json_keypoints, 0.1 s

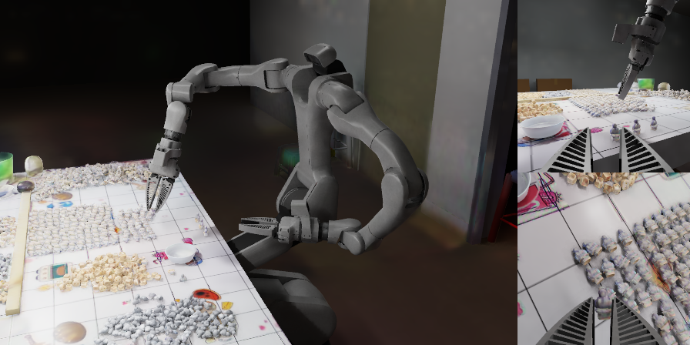R 283 -83 71, 35 21 -92, 85 -47 22, 20. L 21 113 59, 89 -45 2, -45 -89 0, 32. Base. Camera 467 1606 805, -30 -89 -34, -95 31 0
{"right": {"points": [241.8, -107.3, 181.0, 266.5, -73.3, 66.8, 300.4, -92.0, 75.5]}, "left": {"points": [-86.0, 167.4, 56.2, 9.4, 90.1, 58.5, 32.9, 136.9, 58.7]}, "base": [0.0, 0.0, 0.000]}

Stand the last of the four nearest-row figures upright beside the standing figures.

{"right": {"points": [221.3, -115.2, 170.9, 261.3, -71.2, 64.9, 291.7, -92.5, 74.4]}, "left": {"points": [-86.0, 167.3, 56.4, 9.2, 89.7, 58.7, 33.1, 137.2, 58.7]}, "base": [-0.1, 0.0, 0.000]}
